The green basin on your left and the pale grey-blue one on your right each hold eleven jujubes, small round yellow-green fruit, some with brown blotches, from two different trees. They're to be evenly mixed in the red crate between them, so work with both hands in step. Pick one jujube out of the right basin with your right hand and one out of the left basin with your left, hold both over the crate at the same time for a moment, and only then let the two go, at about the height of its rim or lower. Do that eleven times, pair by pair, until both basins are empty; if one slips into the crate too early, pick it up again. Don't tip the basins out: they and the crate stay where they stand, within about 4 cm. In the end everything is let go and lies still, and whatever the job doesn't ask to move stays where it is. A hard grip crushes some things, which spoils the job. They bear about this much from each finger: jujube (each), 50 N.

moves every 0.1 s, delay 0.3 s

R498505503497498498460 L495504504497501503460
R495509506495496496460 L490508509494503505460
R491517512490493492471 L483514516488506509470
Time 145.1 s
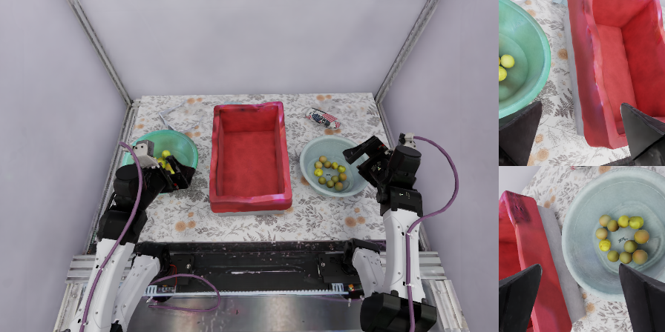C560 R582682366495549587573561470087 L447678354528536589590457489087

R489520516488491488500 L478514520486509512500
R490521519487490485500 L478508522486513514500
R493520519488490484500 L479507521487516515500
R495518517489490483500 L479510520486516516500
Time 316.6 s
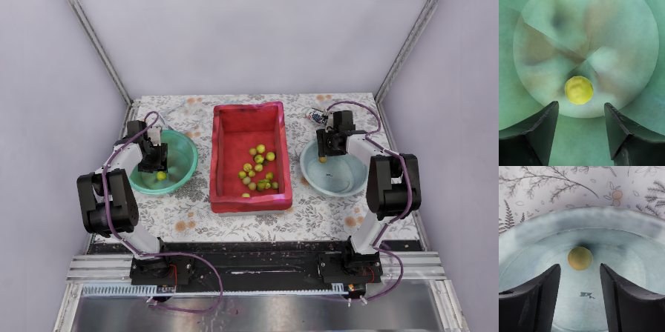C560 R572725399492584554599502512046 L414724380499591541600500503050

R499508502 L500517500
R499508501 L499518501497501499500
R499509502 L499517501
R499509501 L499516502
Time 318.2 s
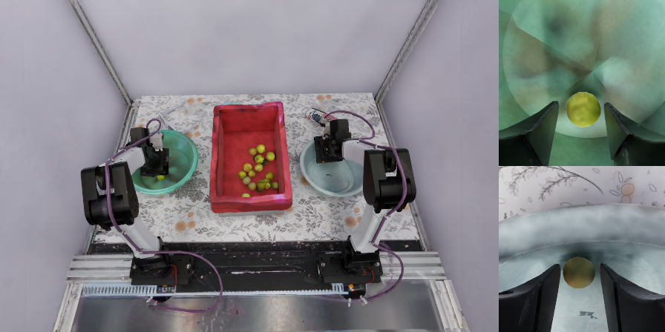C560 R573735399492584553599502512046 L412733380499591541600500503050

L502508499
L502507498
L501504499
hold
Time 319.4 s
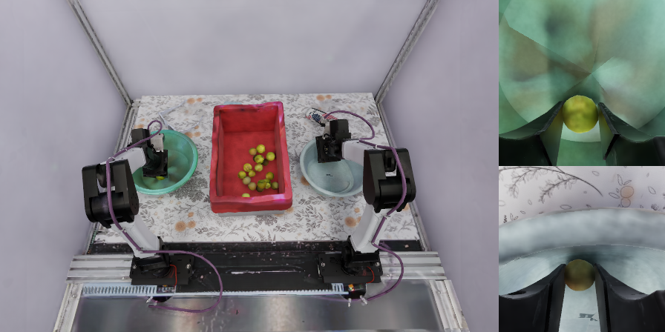C560 R573735400492584554599502512032 L413736380499592540600500502036

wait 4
R500488497 L501486502
R501476495 L502473503
R498455492499500501490 L509451504501499499490
R494433491498500502490 L516428508504499498490
R485418495498500505490 L528415505507499495490
R486435497499500505490 L526432501506498495490
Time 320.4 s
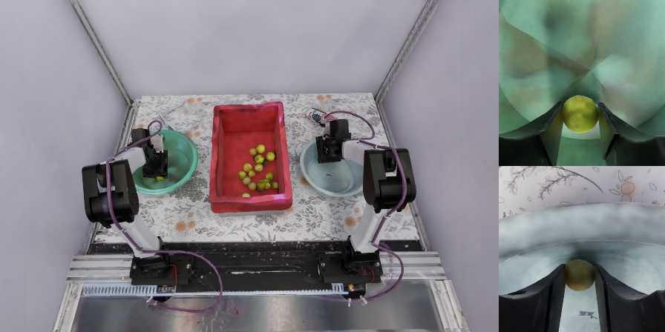C560 R573735398492585552599502512032 L413735379500593538600499502036

R479444490495500506490 L533439491504498493490
R470453484490500508490 L542448484501497491490
R461445486488500510490 L553443482502497489490
R453438491490501511490 L560434483506497488490
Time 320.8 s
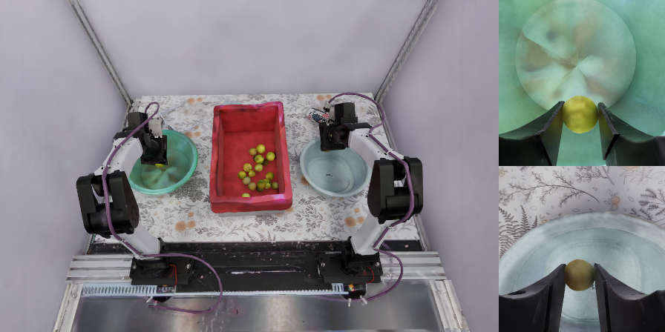C560 R571715400491583555599503511032 L417715383501590545600498502036

R451444489487501511490 L560432483508496488490
R451458485484502510490 L557436482507495488490
R451467482482502510490 L555442482506494488490
R454476480484502509490 L549452483504494489490
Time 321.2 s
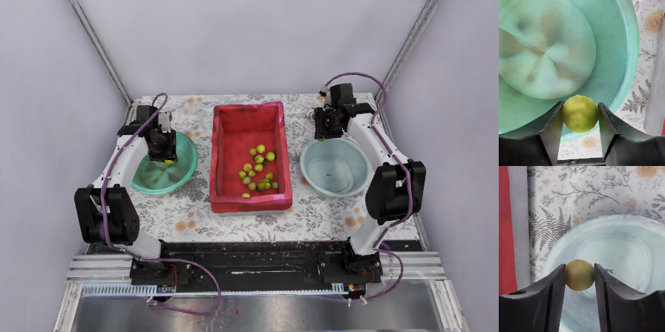C560 R560696401485584552599510511032 L432703380507589546600492501036

R457481479485502508490 L545459484504493490490
R459488480487502507490 L542465485504493492490
R458491483488502507490 L541468486505493492490
R457496484489502507490 L542471488507493492490
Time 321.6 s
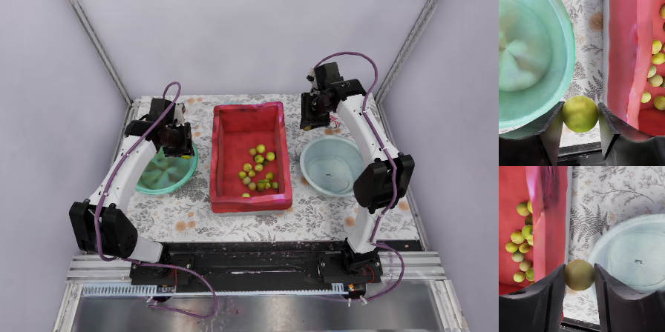C560 R545684400478587545598519510032 L449690376516585550598482499036

R456498485490502507490 L542473490508493492490
R456503486490502507490 L543478492508493492490
R457505488491502507490 L544481495509493491490
R458511489492502507490 L543488497510492490490
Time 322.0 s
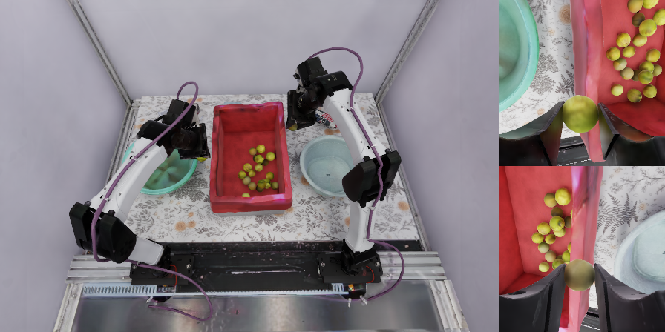C560 R533681397474589538597525507032 L463686372519584550597477500036

R460515490492502507490 L542496498509492490490
R462519492493501507490 L539508499508492491490
R462525495494501507490 L536513499508493491490
R466530497494501507490 L533514502509493491490
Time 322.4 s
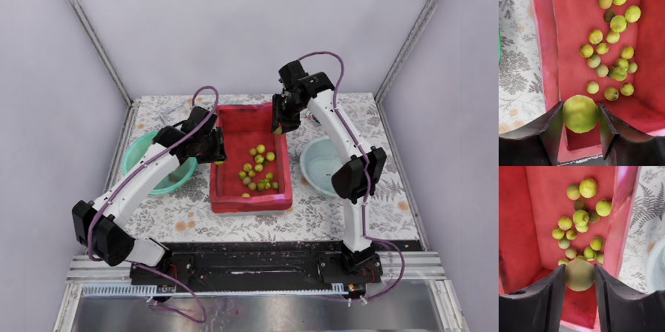C560 R520684394470590532595530505032 L477685368523581554596473500036

R469529498495501506490 L529513504508493491490
R473523500496501506490 L525508506508494491490
R480513501498501505490 L518501509507494492490
R482511501499500505490 L516501508506495494490
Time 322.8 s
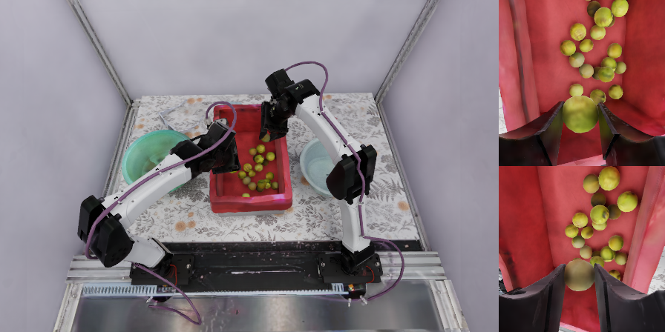C560 R511691392467591527594533502032 L487693365525579557595469501036

R485511499499500503490 L515501506505495496490
R485511498499500503490 L514503504504496497490
R486510498 L512504502503497498490
R487510498 L510503503503497498490
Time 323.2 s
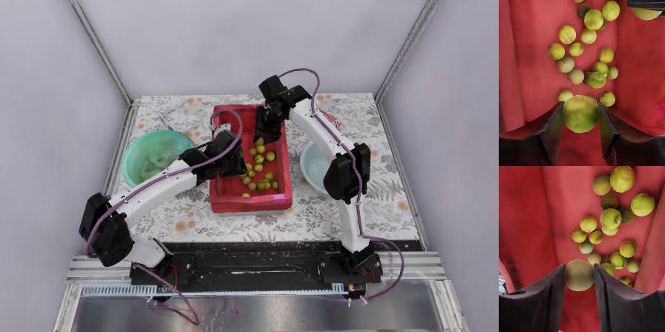C560 R506695392465590526593536500032 L492697366527575560594465502036

R488509499 L509502503503497498490
R489509499 L509502502503497498490
R489509499 L509503502502497498490
R491509498 L507501502502497498490
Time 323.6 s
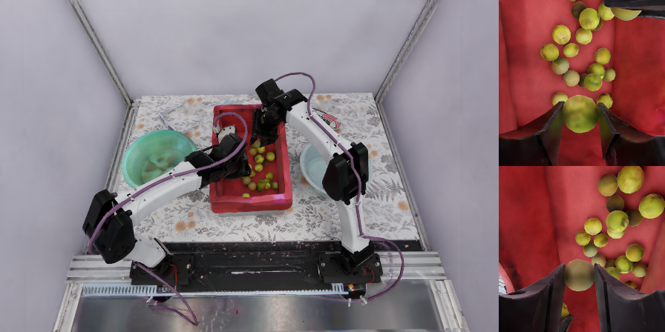C560 R504698391464590526593537500032 L495699365527575561593464501036

R494508498 L505499502502497498490
R496507498 L503497502503497498490
R496506499 L503496502503497498490
R497505499 L503496502503497498490
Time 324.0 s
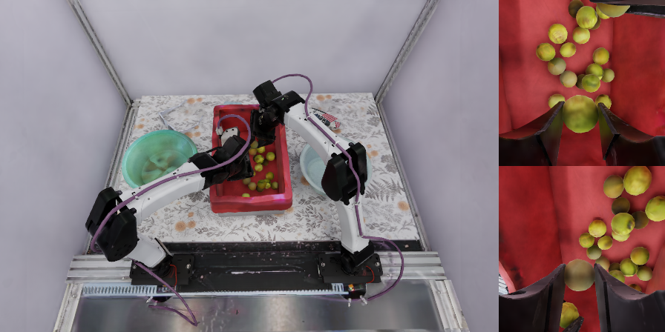C560 R502699391463589526592538500032 L497701365527575561593464502036

R497505499 L503495502502497498490
R497504498 L502495502502498498490
R497503498 L501497501
R498501498 L500497501
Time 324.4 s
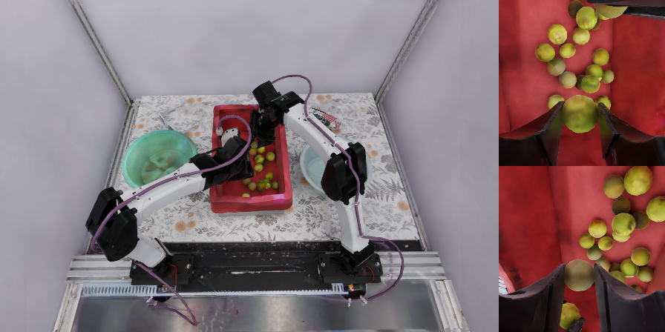C560 R501699391463589526592538500032 L497701366527574562593464502036

L500498500
hold
hold
hold
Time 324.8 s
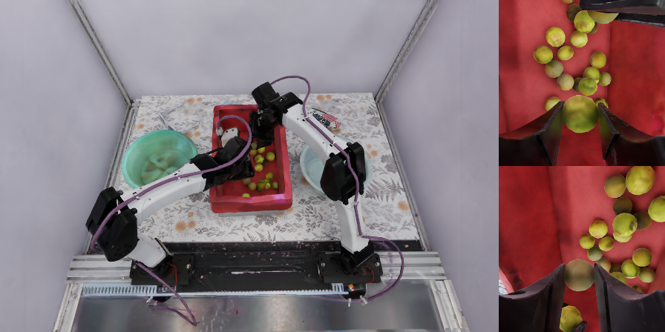C560 R501700391463589526592538500032 L497701366527573563593463503036

hold
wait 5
R500500500500500500520 L500499500500500500516
R500500500500500500520 L500499500500500500516
R500500500500500500518 L500500500500500500514
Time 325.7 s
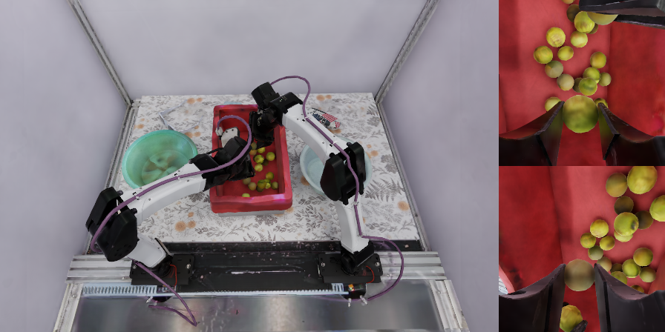C560 R501700391463589525592538500032 L497700366527573563593463503036

hold
hold
hold
hold
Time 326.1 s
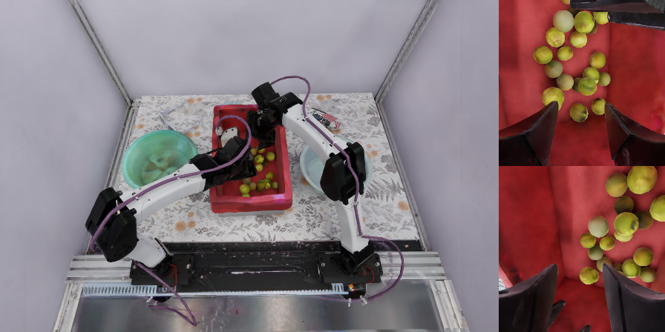C560 R501700391463589525592538500051 L497700366527573563593463503051

R500489500 L500489500
R501477500 L500477500
R509459500501500499500 L491459500
R517444500 L484441501500500501500
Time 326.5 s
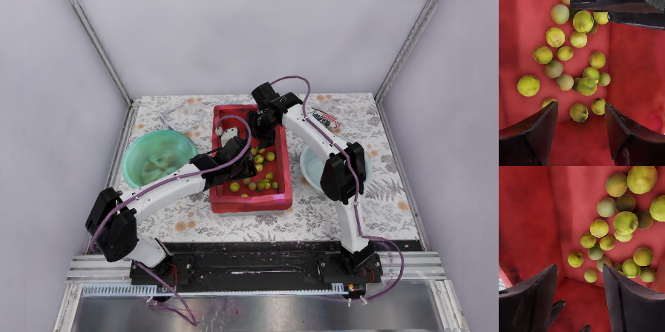C560 R501700391463589525592538500051 L497700366527573563593463503051

R531450496506502496500 L472446500500500503500
R543464494509503493500 L462461498498501506500
R553482492510505489500 L454483496495502509500
R553476497516505490500 L454493494493503511500
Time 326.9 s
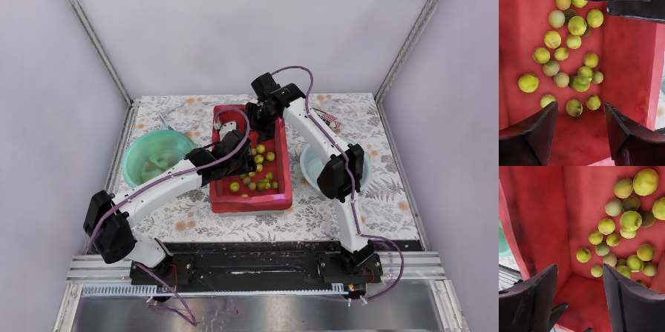C560 R500689393461587528591541501051 L497689366528571564592461503051

R537468506519504495500 L469495495494504508500
R533466510521503496500 L474492495496504507500
R529469512520503497500 L477490496497505505500
R531476510518503495500 L475489498497504505500
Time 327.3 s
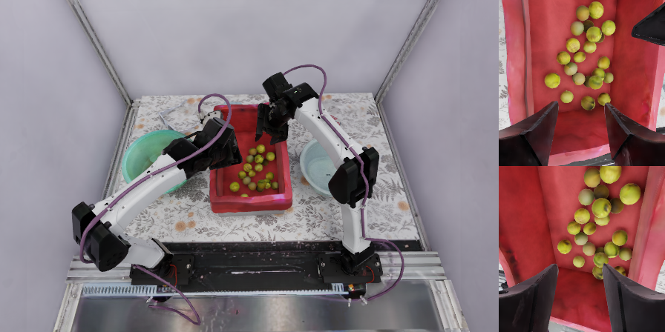C560 R512688389470590531595532498051 L484682367522574564594467506051

R525478510515503496500 L481489499498503503500
R522476510515503497500 L485489498498503503500
R520476509514502497500 L488491497498504502500
R521478507513502497500 L487491499498503502500
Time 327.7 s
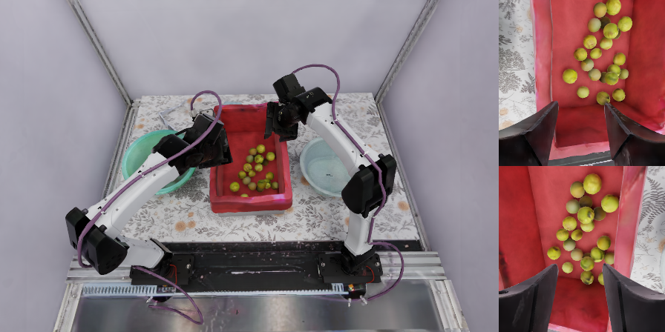C560 R519685389473587541596529500051 L477681366519577561596472506051

R521476507512502498500 L487490500499503502500
R520476507512503498500 L489489500499503502500
R519477506512502498500 L490489499499503501500
R519478506512502497500 L489490499
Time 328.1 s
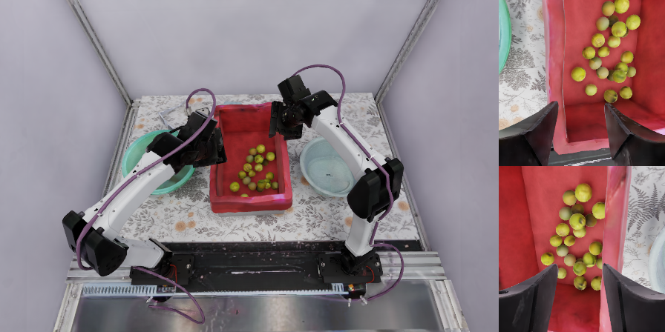C560 R522684390475585546596527501051 L474681365518578560596474505051

R517478505511502498500 L490491499
R514478506510502498500 L494492499
R512479506509502499500 L497493499
R511481505508502499500 L499494500
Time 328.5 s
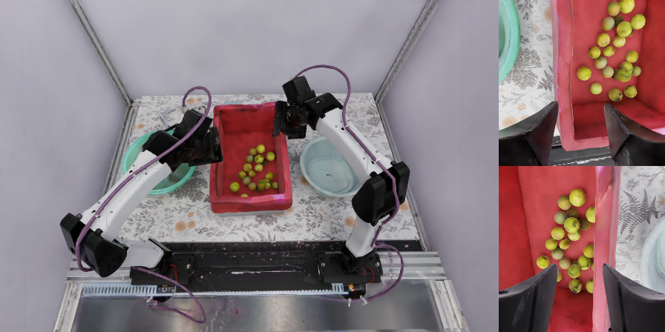C560 R526683391477583551597526501051 L470679365517579560597476505051

R510482504507501499500 L499494500
R510482504507501499500 L499494500
R509482503507501499500 L499495501
R506487503505501499500 L500497501
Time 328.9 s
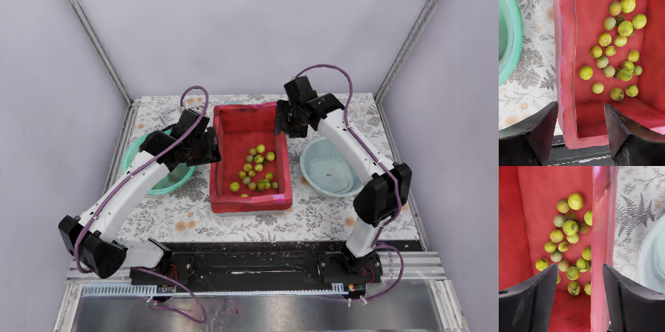C560 R526682391477582553597526501051 L470679365517579559597476504051

R502494502
hold
R499503501 L500502500
R498503501
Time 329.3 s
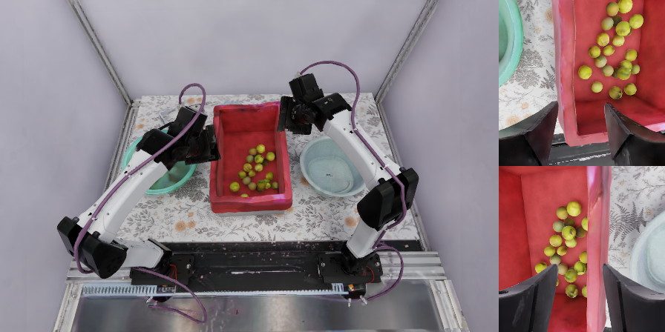C560 R529677392479578558597525502051 L469677365518578559597475503051

R498503501
R498503501
R498503501 L500501501
R498503501
R498503501
R498502501
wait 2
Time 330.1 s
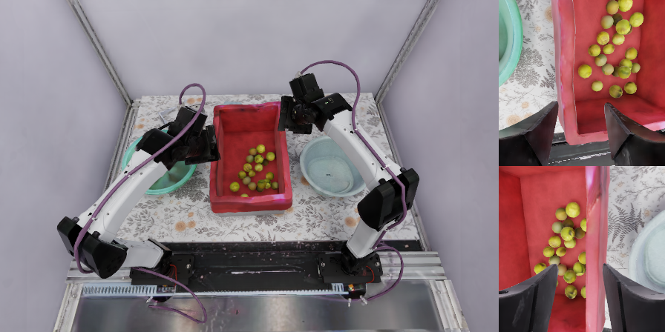C560 R529677392479578558597525501051 L469677365519579559597475503051

hold
hold
hold
hold
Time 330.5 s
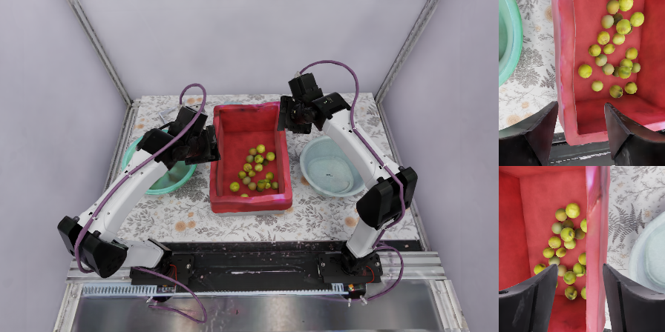C560 R529678393479579558597525501051 L469677365518579559597475503051

hold
hold
hold
hold
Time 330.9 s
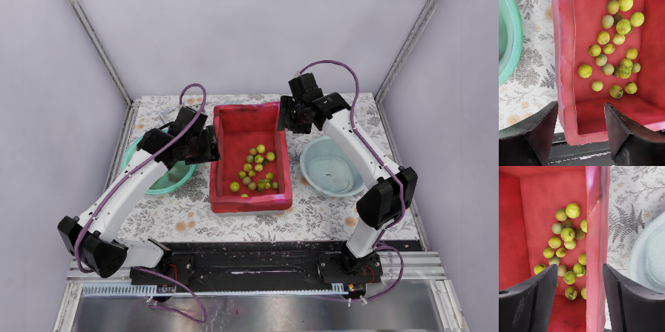C560 R529678393479579558597525501051 L469677365518579559597475503051

hold
hold
hold
hold
